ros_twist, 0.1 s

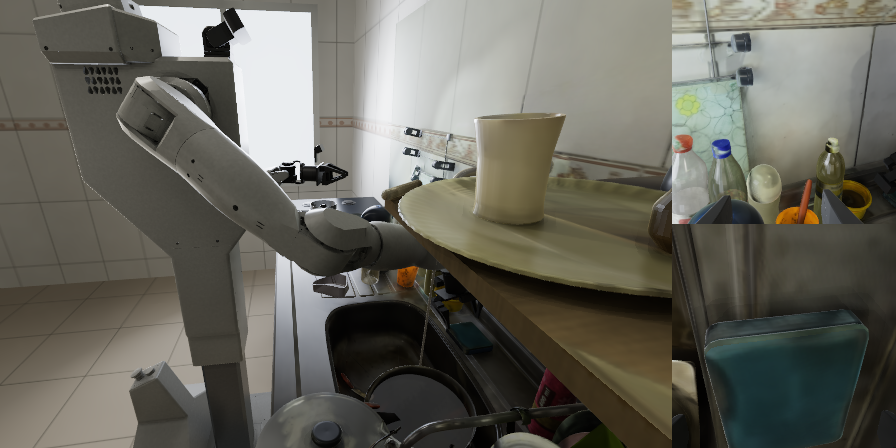R 717 -240 218, 21 -19 -96, 98 6 21, 89. L 448 185 551, 95 -31 1, -31 -95 -1, 43. Camera 260 -955 784, 13 93 -34, 99 -14 0

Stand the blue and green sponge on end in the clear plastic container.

right_twist: {linear: {x: -0.006, y: -0.007, z: -0.003}, angular: {x: -0.05, y: 0.00, z: -0.09}}
right_gripper: {position: 0.090}
left_twist: {linear: {x: 0.000, y: 0.000, z: 0.000}, angular: {x: 0.00, y: 0.00, z: 0.00}}
left_gripper: {position: 0.044}
